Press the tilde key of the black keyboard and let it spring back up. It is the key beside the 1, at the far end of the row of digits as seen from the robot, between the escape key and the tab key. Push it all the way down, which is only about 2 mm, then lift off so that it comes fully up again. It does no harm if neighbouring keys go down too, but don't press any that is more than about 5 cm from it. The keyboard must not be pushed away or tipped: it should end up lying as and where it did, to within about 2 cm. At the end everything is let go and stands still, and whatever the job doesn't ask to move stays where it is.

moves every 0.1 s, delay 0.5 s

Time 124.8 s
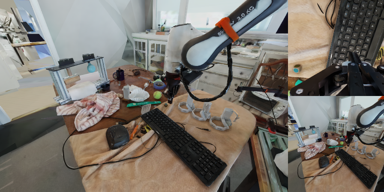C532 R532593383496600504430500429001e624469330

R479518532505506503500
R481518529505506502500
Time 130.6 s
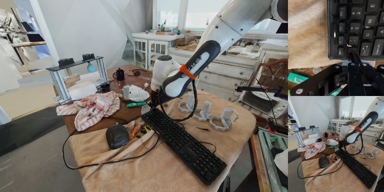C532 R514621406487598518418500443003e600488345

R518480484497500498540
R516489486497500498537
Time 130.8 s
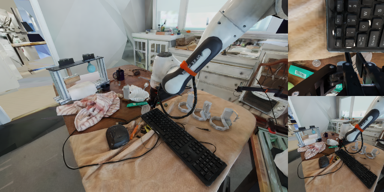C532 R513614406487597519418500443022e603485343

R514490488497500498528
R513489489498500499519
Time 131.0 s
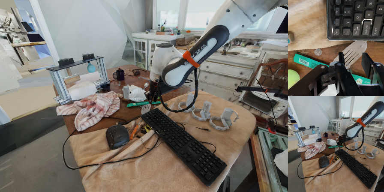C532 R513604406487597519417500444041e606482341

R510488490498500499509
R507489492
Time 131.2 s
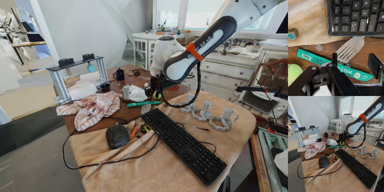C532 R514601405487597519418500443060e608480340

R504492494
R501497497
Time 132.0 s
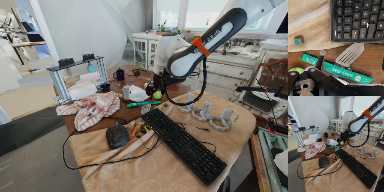C532 R518598401489598518417501444087e612476337

R497502502
R497502502
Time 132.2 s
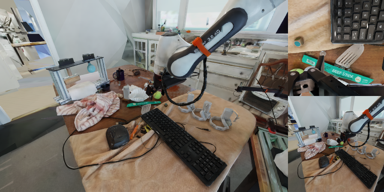C532 R518598401489598517417500444087e612476337

R497502502
R497502502
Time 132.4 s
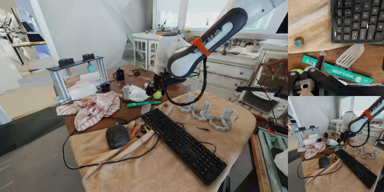C532 R518598401489598517417500444087e612476337

R496501502
R496500502
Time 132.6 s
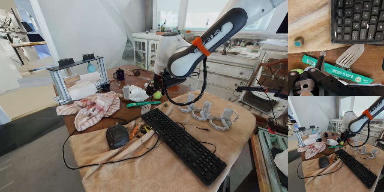C532 R518598401489598517417500444087e612476337

R497500502
R498500501
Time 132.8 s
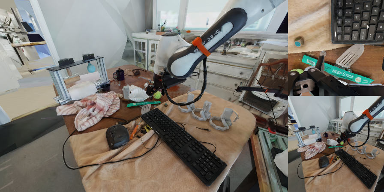C532 R518599401489598517417500444087e612476338

hold
hold
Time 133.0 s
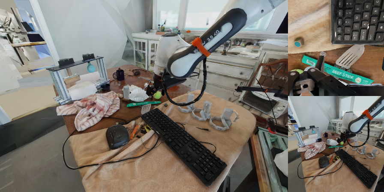C532 R518599401489598517417500443087e612477338

hold
hold
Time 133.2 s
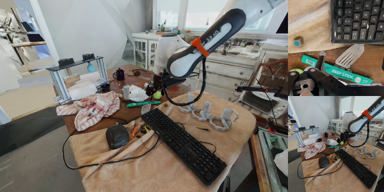C532 R517599402489598517418500443087e612477338

hold
hold
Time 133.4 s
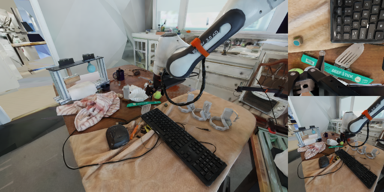C532 R517599402489598517418500443087e611477338

hold
hold
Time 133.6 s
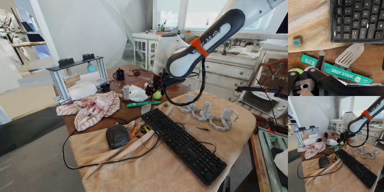C532 R517599402489598517418500443087e611477338

hold
hold
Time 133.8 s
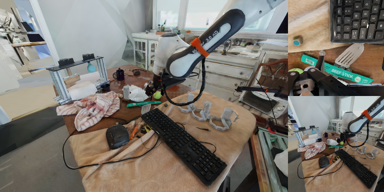C532 R517599402489598517418500443087e611477338

hold
hold
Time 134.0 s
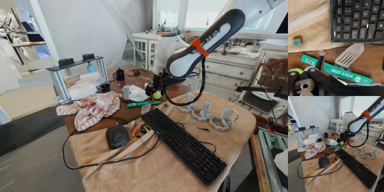C532 R517599402489598517418500443087e611477338

hold
hold
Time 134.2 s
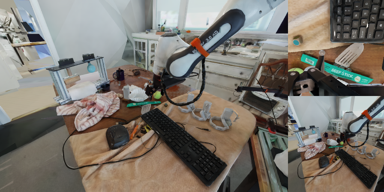C532 R517599402488598517418500443087e611477338

done
